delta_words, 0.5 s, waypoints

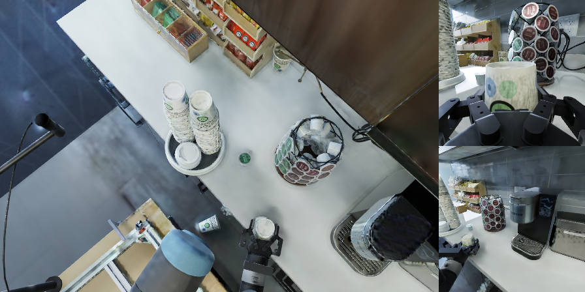R 145 1173 69, 24 0 97, 97 0 -24, 69. Camera 1240, -1 96 28, 100 1 0

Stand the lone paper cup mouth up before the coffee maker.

R up 55 tipnear 8 tipright 31 close 1
